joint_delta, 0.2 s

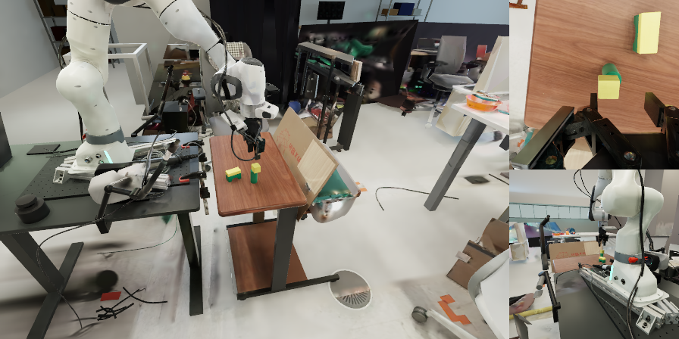R joints 3 23 -16 -123 12 147 -40, 563 -123 141, 3 1 -100, -32 95 0, 57. Camera 433 -955 668, 13 80 -58, 99 -15 1

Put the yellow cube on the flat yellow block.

R503519491535487469519499
